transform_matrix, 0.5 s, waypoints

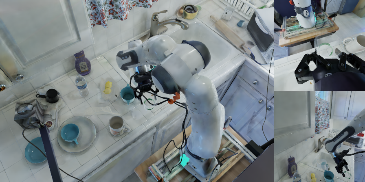R 349 25 323, -68 21 -70, 33 94 -3, 78. Camera -115 473 1461, 42 -33 -85, -61 -79 0
matrix: -0.654 0.329 -0.681 0.349 0.253 0.944 0.212 0.025 0.713 -0.033 -0.701 0.323; gripper: 0.078

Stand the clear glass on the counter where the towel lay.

matrix: -0.651 0.336 -0.681 0.341 0.243 0.942 0.232 0.030 0.719 -0.015 -0.694 0.281; gripper: 0.079
